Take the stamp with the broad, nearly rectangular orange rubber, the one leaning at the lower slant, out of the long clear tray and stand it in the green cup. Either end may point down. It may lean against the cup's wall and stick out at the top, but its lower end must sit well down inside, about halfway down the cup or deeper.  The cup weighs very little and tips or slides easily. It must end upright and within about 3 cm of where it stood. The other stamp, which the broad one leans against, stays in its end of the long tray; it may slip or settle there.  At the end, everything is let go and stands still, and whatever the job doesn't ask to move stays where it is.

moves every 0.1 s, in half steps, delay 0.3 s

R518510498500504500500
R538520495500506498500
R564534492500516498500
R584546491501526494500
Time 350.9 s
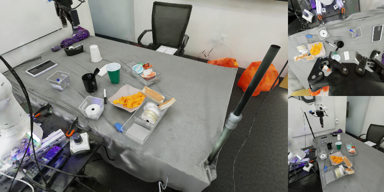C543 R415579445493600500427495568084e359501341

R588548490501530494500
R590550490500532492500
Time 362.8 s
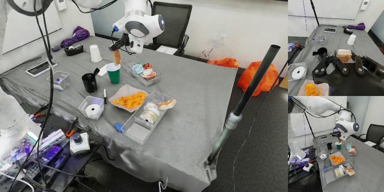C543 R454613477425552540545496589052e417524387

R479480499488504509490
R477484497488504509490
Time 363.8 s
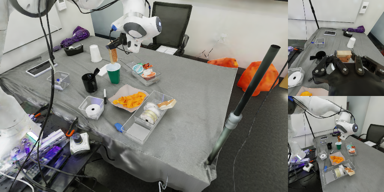C543 R449612481422548541545497589052e417525389

R486486491489504505490
R488488491492502502490
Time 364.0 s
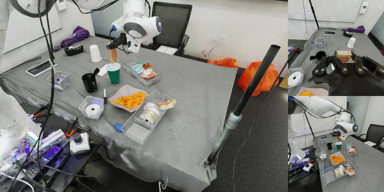C543 R449612481422548541545497589052e417525389

R489488488494500501490
R491492488
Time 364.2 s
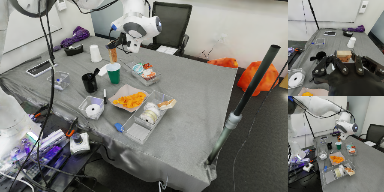C543 R449612481422548541546499589052e417525389

R493498489
R496504491
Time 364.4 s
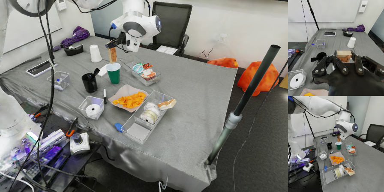C543 R449611481422548540547501588052e417525389

R499506494
R502506498
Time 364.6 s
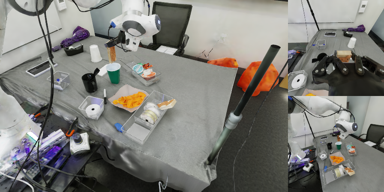C543 R448610481422548540547502588052e416524388

R504504499
R504502501
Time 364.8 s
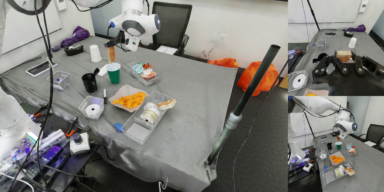C543 R447610480422548540547503588052e416524388

R504502501
R504502501
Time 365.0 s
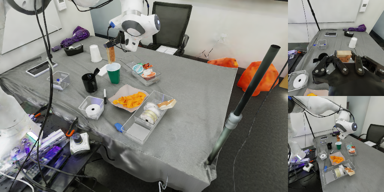C543 R447611480422548539546503589052e416524388

R504502501
R504502501
R504502501
R504502501
R504502501
R504502501
R504522501
R505542503
R505572503
R503596505
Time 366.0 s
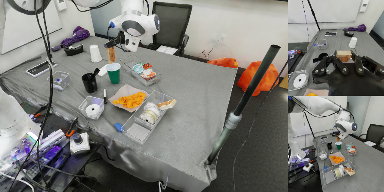C543 R447611480422548539546503589052e416524388

R501580506
R499580506
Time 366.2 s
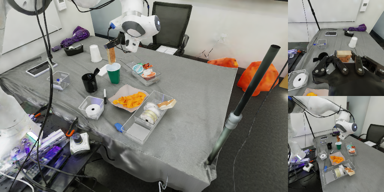C543 R447613479422549539546503589052e416524388

R502578508
R502578510
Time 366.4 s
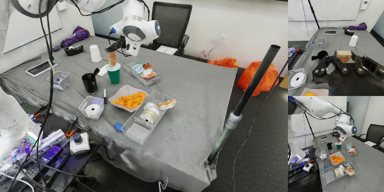C543 R448619479422549539546503589052e418526389

R500580510
R500578510
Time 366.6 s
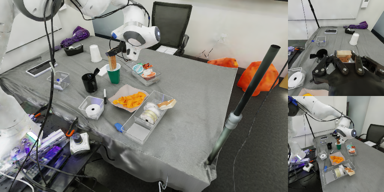C543 R448623479421548539546503589052e419528390

R501570512
R503550514
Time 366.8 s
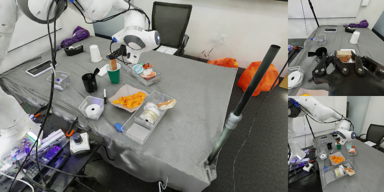C543 R448630479422548539546503589052e421531391

R504542516
R506536515
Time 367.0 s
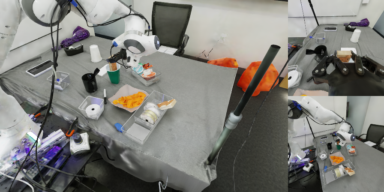C543 R447635478422548539546503589052e422533392

R506534515
R506532515
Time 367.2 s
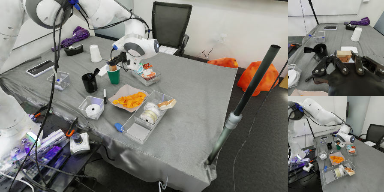C543 R447639478421548539546503589052e423535393

R503532514
R503530514
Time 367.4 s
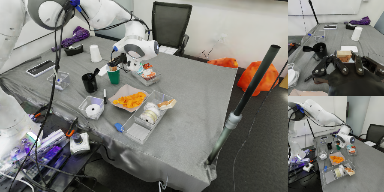C543 R447641478422548539546503589052e424536393

R503524514
R503524514
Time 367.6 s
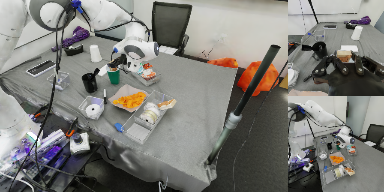C543 R447642478422548539546503589052e424537394

R504524516
R504520516
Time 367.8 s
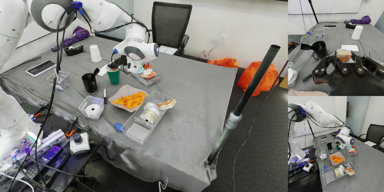C543 R447644478422548539546503589052e425538394

R503516514
R503514514
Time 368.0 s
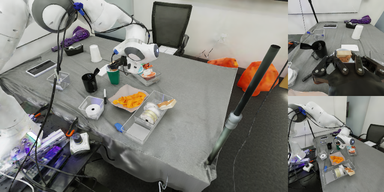C543 R447645478422548539546503589052e425538394

R503512514
R503510514
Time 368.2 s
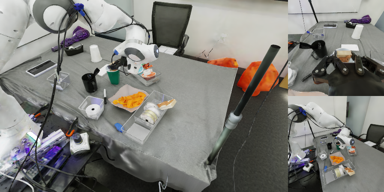C543 R447645478422548539546503589052e425539394

R503510514
R503510512
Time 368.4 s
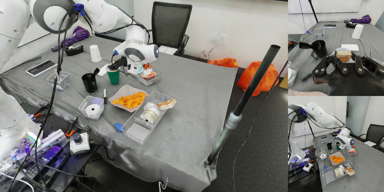C543 R447646478421548539546503589052e425539394

R502508508
R501504506
hold
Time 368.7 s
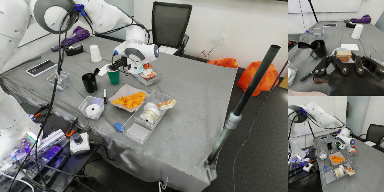C543 R448646479422549539546503589052e425539395

hold
R502496500
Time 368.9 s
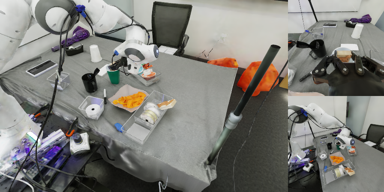C543 R448647480422549539546503589052e426540395

hold
hold
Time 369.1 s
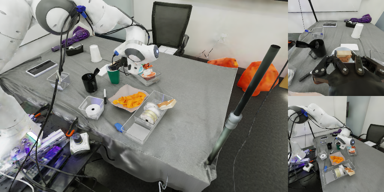C543 R448647480422549539546503589052e426540396

R498496500
R498496500
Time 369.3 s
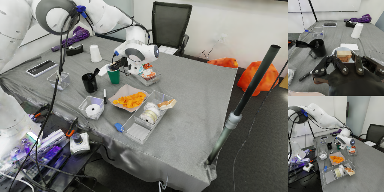C543 R448647480422549539546503589052e426540396

R498498498
R498498498
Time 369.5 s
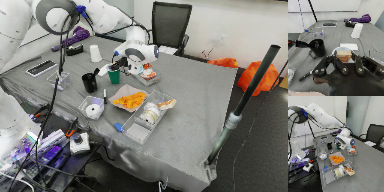C543 R448647480422549539546502589052e426540396

hold
R498498498500502500518
R498498498500502500518
R498498498500500500518
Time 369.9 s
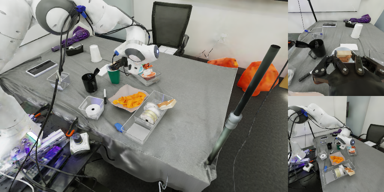C543 R448647480422549539546502589052e426540396

R497500497500500500511
R497500497
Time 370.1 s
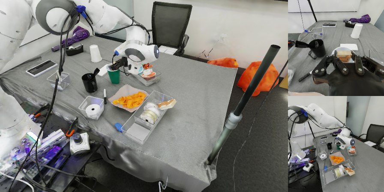C543 R448647480422549540547502588056e426540396

R497500497
R497500497
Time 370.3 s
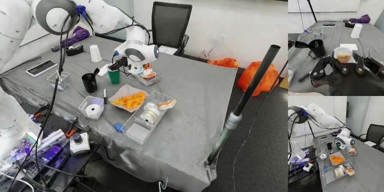C543 R448647480422548540547502588069e426540396

R497500497
R497500497
